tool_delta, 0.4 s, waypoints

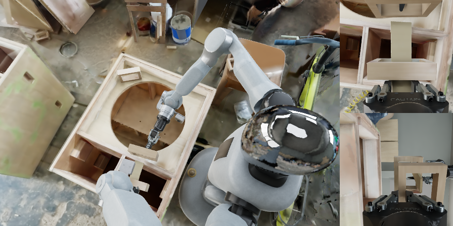R -112 1026 197, -44 2 -90, -1 -100 -1, 15. L -162 990 37, 0 100 1, 96 0 -27, 39. Camera 1875, 0 93 36, 100 0 0

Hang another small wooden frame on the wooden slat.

R503496542499499500485 L500500500500500500461
